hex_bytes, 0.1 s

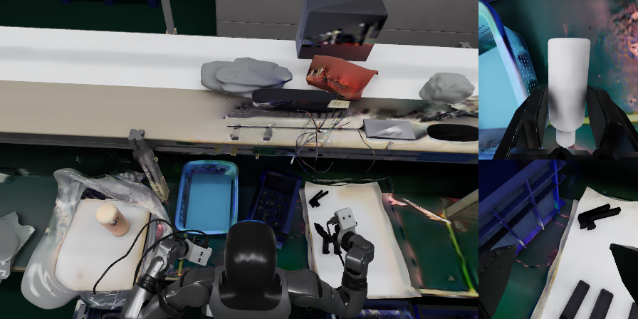R 324 910 336, -32 59 74, 93 7 36, 82. L -113 994 263, 40 89 23, -32 37 -87, 32. Camera 1081, 2 84 54, 100 -3 0

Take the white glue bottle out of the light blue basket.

8008008008008008000007DD8268848007FE7F1FFF
